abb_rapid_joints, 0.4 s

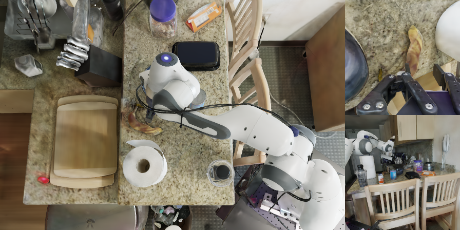R joints -4 39 10 -63 18 101 -24, 736 126 121, -2 40 -92, -37 85 38, 45. Camera 502 263 1253, 14 -17 -98, -79 -61 -1
MoveAbsJ [-4.3,38.7,9.8,-63.1,18.3,101.5,-23.8], vmax, fine, tool0;
g_MoveTo 45.3;

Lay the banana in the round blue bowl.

MoveAbsJ [-2.6,41.1,9.5,-63.6,18.0,105.7,-20.6], vmax, fine, tool0;
g_MoveTo 45.8;
